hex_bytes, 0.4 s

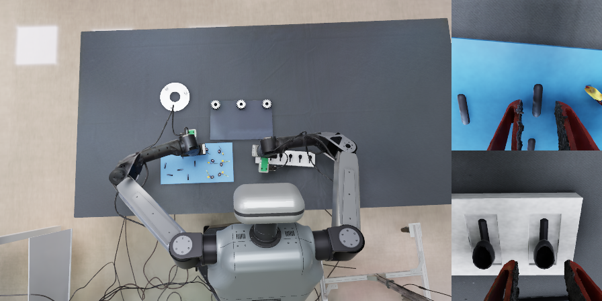R 168 1440 183, 0 100 1, -100 0 7, 29. L -139 1461 186, 0 100 0, 100 0 10, 21. Camera 1482, 0 99 13, 100 0 0

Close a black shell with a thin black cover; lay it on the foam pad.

8067FB82C81080C82AABC7F980A82E8177FE81CC17
